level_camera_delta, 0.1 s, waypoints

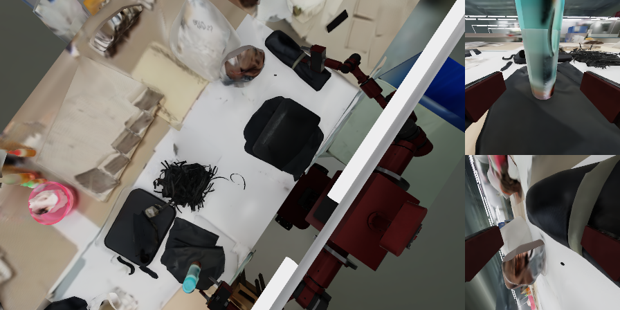R 458 1175 701, -65 49 57, 37 87 -32, 91. L -159 1166 -741, -81 18 56, 57 -1 82, 92. Camera 1290, 0 100 4, 100 0 0

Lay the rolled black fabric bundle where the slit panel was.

R534503469499500499501 L501501498499500499501
